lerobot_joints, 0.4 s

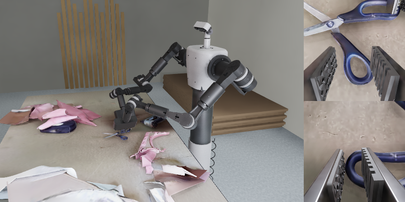R joints -49 82 56 -64 60 85 -73, 553 -65 36, -8 57 -82, 99 15 1, 16. L joints -133 -93 142 -67 -54 70 42, 619 32 70, 3 -57 -82, -100 -5 0, 34. Camera 985 1618 874, -32 -88 -34, -94 34 0
{"right_j1.pos": -48.8, "right_j2.pos": 81.9, "right_j3.pos": 56.5, "right_j4.pos": -63.7, "right_j5.pos": 60.5, "right_j6.pos": 85.4, "right_j7.pos": -72.8, "right_grip.pos": 20, "left_j1.pos": -132.7, "left_j2.pos": -92.8, "left_j3.pos": 142.1, "left_j4.pos": -66.9, "left_j5.pos": -53.6, "left_j6.pos": 69.6, "left_j7.pos": 41.7, "left_grip.pos": 43}

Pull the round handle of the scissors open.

{"right_j1.pos": -40.7, "right_j2.pos": 79.5, "right_j3.pos": 52.0, "right_j4.pos": -48.7, "right_j5.pos": 67.3, "right_j6.pos": 74.6, "right_j7.pos": -70.0, "right_grip.pos": 0, "left_j1.pos": -132.7, "left_j2.pos": -92.8, "left_j3.pos": 142.1, "left_j4.pos": -66.9, "left_j5.pos": -53.6, "left_j6.pos": 69.6, "left_j7.pos": 41.7, "left_grip.pos": 43}
